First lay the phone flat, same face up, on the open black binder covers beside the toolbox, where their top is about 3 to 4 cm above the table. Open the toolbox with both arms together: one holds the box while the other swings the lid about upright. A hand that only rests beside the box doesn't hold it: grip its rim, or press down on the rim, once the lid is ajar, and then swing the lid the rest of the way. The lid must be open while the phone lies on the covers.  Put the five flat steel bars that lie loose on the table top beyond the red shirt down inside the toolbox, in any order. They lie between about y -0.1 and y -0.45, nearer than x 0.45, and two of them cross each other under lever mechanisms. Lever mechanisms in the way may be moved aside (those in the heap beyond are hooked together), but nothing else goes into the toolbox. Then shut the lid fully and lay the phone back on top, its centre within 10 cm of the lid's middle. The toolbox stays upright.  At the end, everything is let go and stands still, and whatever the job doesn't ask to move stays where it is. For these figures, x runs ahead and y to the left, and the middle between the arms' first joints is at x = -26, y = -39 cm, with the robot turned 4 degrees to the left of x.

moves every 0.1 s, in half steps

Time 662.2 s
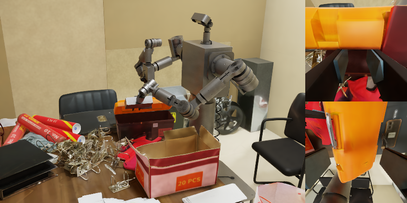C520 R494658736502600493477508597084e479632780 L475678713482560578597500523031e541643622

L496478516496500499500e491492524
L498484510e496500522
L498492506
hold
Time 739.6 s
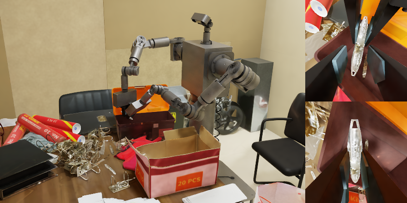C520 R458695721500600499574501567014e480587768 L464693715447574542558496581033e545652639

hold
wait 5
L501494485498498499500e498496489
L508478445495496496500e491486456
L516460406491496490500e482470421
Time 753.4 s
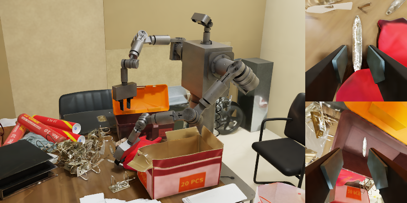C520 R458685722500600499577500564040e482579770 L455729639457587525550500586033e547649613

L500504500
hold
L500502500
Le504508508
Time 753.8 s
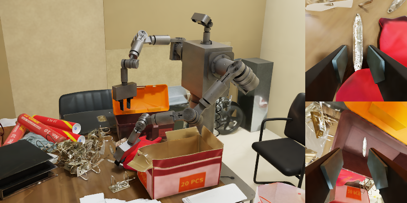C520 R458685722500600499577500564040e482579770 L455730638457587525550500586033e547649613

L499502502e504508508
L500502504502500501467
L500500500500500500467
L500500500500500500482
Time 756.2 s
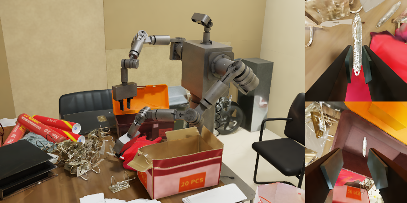C520 R458685722500600499577500564040e482579770 L454717642456586526551500586014e547647609

L475368597508514514490e473450486
L495346628508520512490e467432486
L524366626505520508490e471430487
L546400607500520504490e476438489
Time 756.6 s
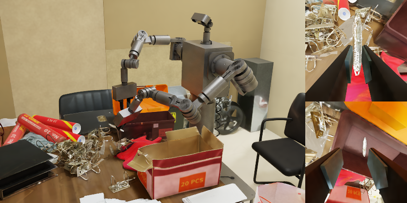C520 R458685722500600499577500564040e482579770 L454690665454581536561499579014e542636607

L540444564498514499490e485460494
L516480521e494484498
L501496503
hold
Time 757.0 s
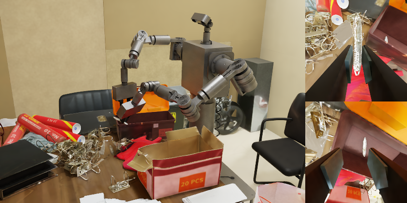C520 R458685722500600499577500564040e482579770 L459683673456581539566499575014e540632607

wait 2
L502510524501504503490e499512515
L504530587504514506490e496536552
L513548650507524509490e495556594
L525550686511528511490e500562615
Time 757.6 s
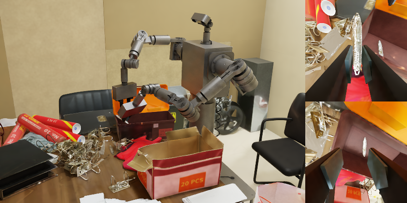C520 R458685722500600499577500564040e482579770 L460690695457577547574501567014e540639619

L531536674511524511490e506552609
L526518619508516507490e507530573
L512506547504508501490e502508529
L504502508
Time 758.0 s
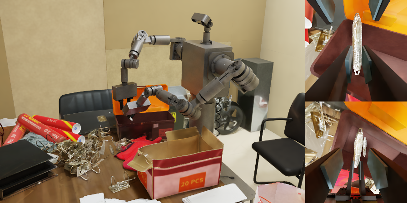C520 R458685722500600499577500564040e482579770 L465694716459573555581501558014e541646633

hold
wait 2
R502522501500504500500e494514500
R509564499500512500500e487544495
R511572498500512500500e487548495
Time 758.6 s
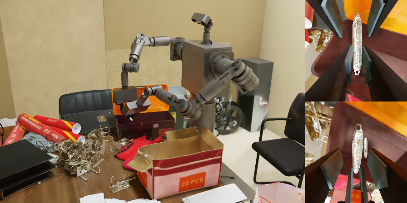C520 R459691722500600500580500560040e481583769 L465694716459573555581501558014e541646633

R511538500e494526498
R504508500
hold
hold
hold
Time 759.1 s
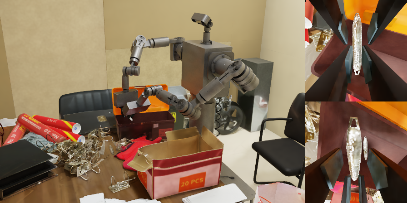C520 R460696723500600500581500558040e480587769 L465694716459573555581501558014e541646633

R500500500500500500460
R500500500500500500460
R500500500500500500476
R500500500500500500487
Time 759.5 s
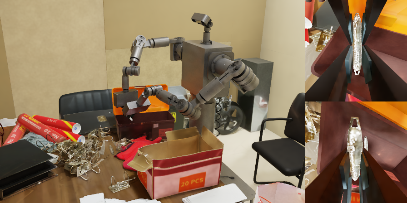C520 R459696723500600500581500558014e480587769 L465694716459573555581501559014e541646633

R500500500500500500487
R500500500500500500487
L500498500500500500517
L500500500500500500517
L500500500500500500510
hold
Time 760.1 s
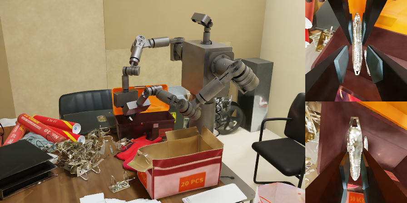C520 R459696723500600500581500558014e480587769 L465694716459573555581501558030e541646632

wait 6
L500498494498496499500e501500498
L506492477498492495500e501500485
L514482456495486490500e500498470
L517476436493478489500e501496462
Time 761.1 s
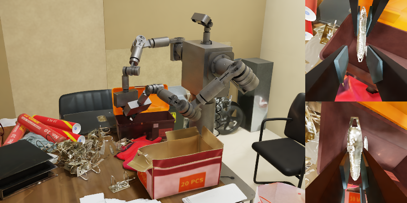C520 R459696723500600500581500558014e480587769 L467691708459577548576499566030e541645629

L517468425493472491500e503496456
L517466419492470493500e503494456
L515464425493470495500e505492459
L513470437494476498500e504492467
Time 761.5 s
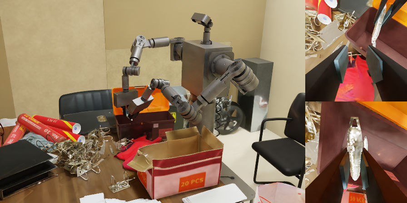C520 R459696723500600500581500558014e480587769 L471684692454582534559499581030e542645621

L508480460498486499500e502494477
L503494486e499496491
hold
hold
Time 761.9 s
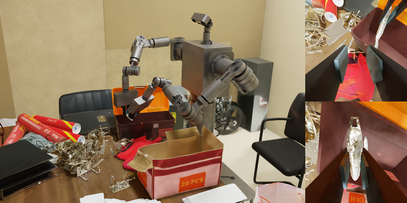C520 R459696723500600500581500558014e480587769 L471683688453582532556500583030e542644618

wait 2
R501514503e497510501
R507554509502496501490e489540500
R520598514504492501490e485572499
R540626513502490501490e487594500
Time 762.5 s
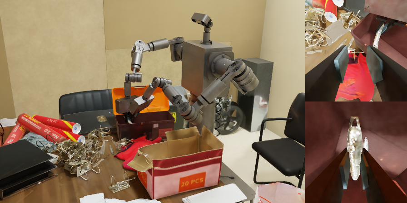C520 R463710723499600501578501562014e478597769 L471683688453582532556500583030e542644618

R554626509501488498490e492598504
R560606505500488496490e496586505
R545568504498492495490e500554504
R520526503e499520502
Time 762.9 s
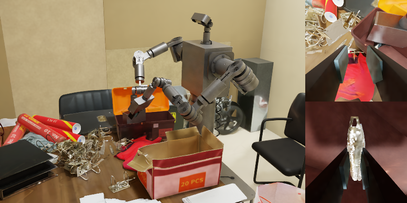C520 R472728724501600499574500567014e478611769 L471683688453582532556500583030e542644618

R504504501
hold
hold
hold
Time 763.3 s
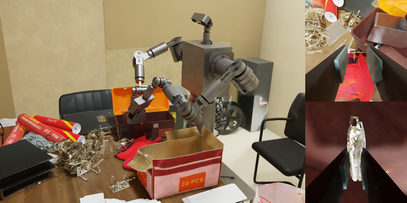C520 R472728723501600499574500567014e478612769 L471683688453582532556500583030e542644618

R500500500500500500527
R500500500500500500527
R500502500500500500517
hold
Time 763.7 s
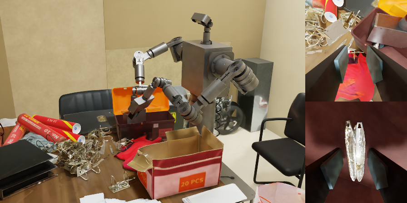C520 R473728724501600499574500567040e478612769 L471683688453582532556500583030e542644618

hold
hold
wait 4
R491488501e501488498
R471458502503502503500e499464497
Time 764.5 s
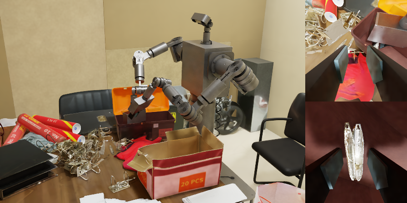C520 R473728724502600499574499568040e478611769 L471683688453582532556500583030e542644618

R451420501504504506500e501436498
R442390500502504505500e503412499
R448372496501504503500e511402500
R459364489498504499500e517400500
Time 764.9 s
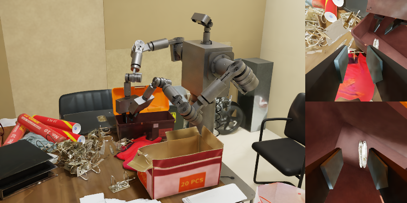C520 R461703725499600502576499565040e479592769 L471683688453582532556500583030e542644618

R476372485e520408503
R488396485496502499500e519428505
R495436490494500498500e514454503
R495476496e506480502
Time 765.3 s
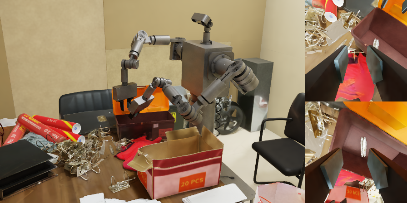C520 R458685723501600499577500564040e482579770 L471683688453582532556500583030e542644618

R498496499
R500500500
hold
hold
L500500500500500500540
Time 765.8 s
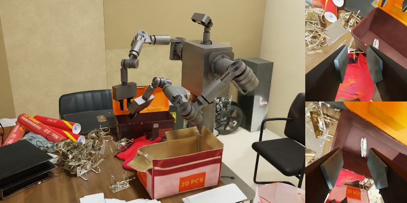C520 R458685723501600499577500564040e482579770 L471683688453582532556500583038e542644618

L500500500500500500540
L500500500500500500524
L500500500500500500505
hold
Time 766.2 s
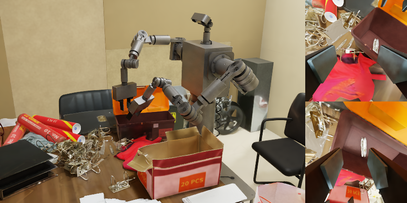C520 R458685723501600499577500564040e482579770 L471683688453582532556500583070e542644618

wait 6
L496504494498498499500e499498504
L488516481492494499500e497498507
L476530461484490496500e495496513
L468542441478484496500e491492518
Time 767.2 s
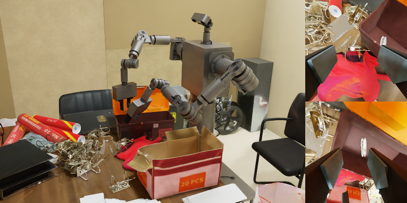C520 R458685723501600499577500564040e482579770 L468687682452585522550506586070e541644620

L465550423472480494500e492492522
L466554406467478492500e488488526
L472550391460476492500e490488528
L482546382459474489500e488488532
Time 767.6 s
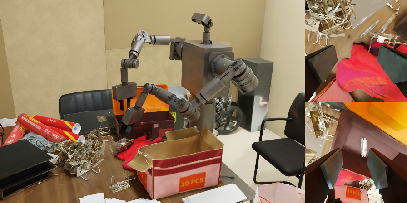C520 R458685723501600499577500564040e482579770 L461699660457590490535527589070e539642626

L492538378457474488500e488486532
L502524375455476488500e490486533
L514514375456474486500e490484533
L523502381458476487500e493486531
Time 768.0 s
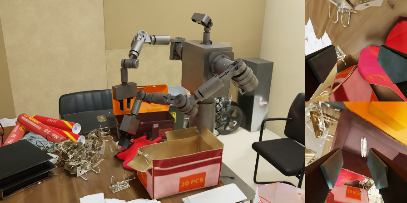C520 R458685723501600499577500564040e482579770 L462703635469585457523551583070e538639632

L530492392460478487500e494488528
L534484404462480488500e495488526
L531478422467484490500e496490522
L530478436474486490500e496490516
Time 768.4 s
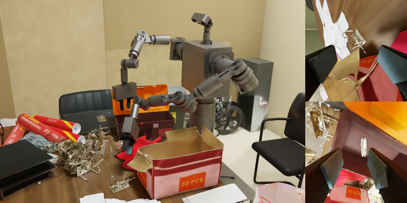C520 R458685723501600499577500564040e482579770 L469700612486569429517572567070e536637638

L522482457481490493500e498492512
L513488477491496497500e499498504
L505496493e499500497
hold
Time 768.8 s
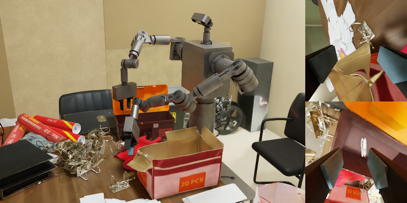C520 R458685723501600499577500564040e482579770 L472697608490564424517576562070e536636639

hold
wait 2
L502508490
L503516482500498500500
L506518479
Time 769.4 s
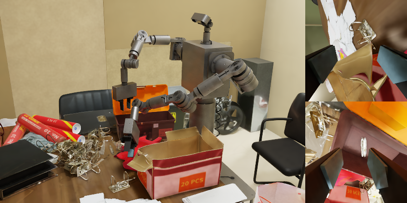C520 R458685723501600499577500564040e482579770 L472699605490564424517576562070e536637639

L505516481
L504518478500496500500e506512507
L506518479e506510513
L507520486
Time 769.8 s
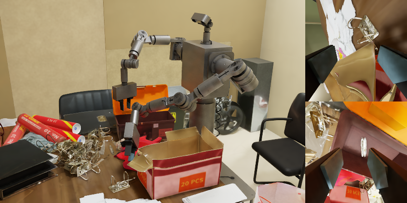C520 R458685723501600499577500564040e482579770 L473703601492564424515577562070e537639639

L505520481501498498500
L504520478e498494510
L498506482
L492498486502502501500
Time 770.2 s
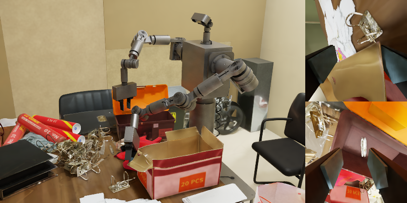C520 R458685723501600499577500564040e482579770 L473706597492564424516576563070e537639639

L487486489500506500500e510520474
L486480493497508501500e510522474
L492486499500506500500e509518482
L491488497500508500500
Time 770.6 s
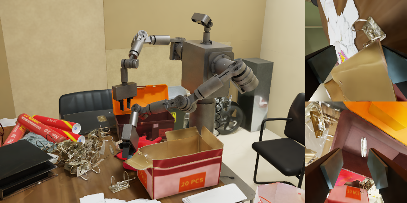C520 R458685723501600499577500564040e482579770 L470702596488564424519577561070e539641635

L486484497500510500500
L488486498500510500500
L488486498500510500500
L484486496500508500500
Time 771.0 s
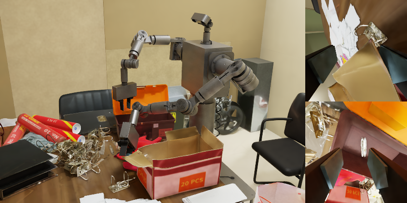C520 R458685723501600499577500564040e482579770 L468699596483565426523576561070e540644631

L480482497500508500500
L486486497
L490486498
L487480500
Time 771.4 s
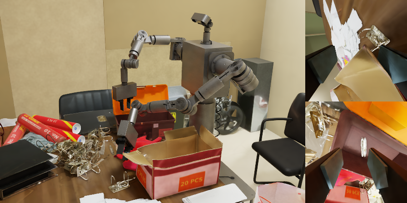C520 R458685723501600499577500564040e482579770 L465696595481564426525576560070e539642630

L490482498
L492480499
L491476501
L491482501
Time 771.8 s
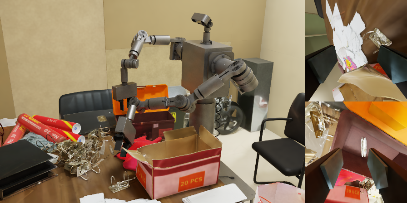C520 R458685723501600499577500564040e482579770 L462691595480564426525577559070e537639631

L496480500
L497474501e500500494
L495480502
L497492501
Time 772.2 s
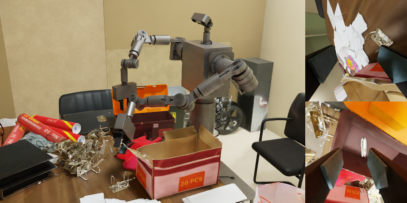C520 R458685723501600499577500564040e482579770 L462688595480564426525577559070e537637631

Le503506493
hold
hold
L505494504
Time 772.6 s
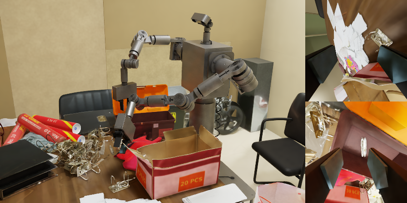C520 R458685723501600499577500564040e482579770 L462688595480564426526576559070e537637631

L508490507
L508490507
L509488505
L498494512
